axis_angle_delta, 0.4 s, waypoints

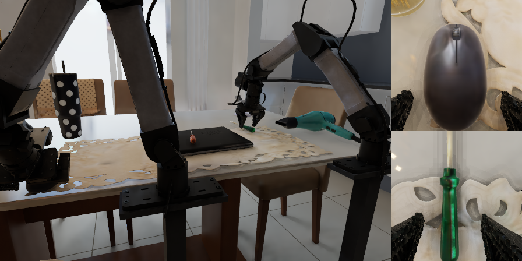R 474 -161 26, 23 0 -97, 5 -100 1, 64. L 135 547 21, 67 2 -75, 2 -100 0, 94. Camera -423 351 268, 92 -28 -26, -29 -96 0

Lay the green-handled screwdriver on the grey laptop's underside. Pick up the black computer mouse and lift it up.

right position: -0.2 0.0 -0.6; rotation: 0.54 -0.84 -0.02 0.3; gripper: 6.4
left position: 1.0 0.2 0.0; rotation: -0.12 -0.99 0.09 3.4; gripper: 9.4
